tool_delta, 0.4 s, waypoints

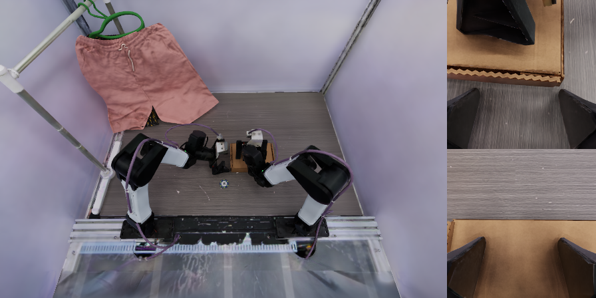R 110 806 467, -1 36 93, 100 0 1, 78. L 6 832 409, 90 42 8, 9 -1 -100, 88. Camera 855, -1 87 49, 100 1 0

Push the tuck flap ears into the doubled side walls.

R481508493498494497501 L500500500500500500499
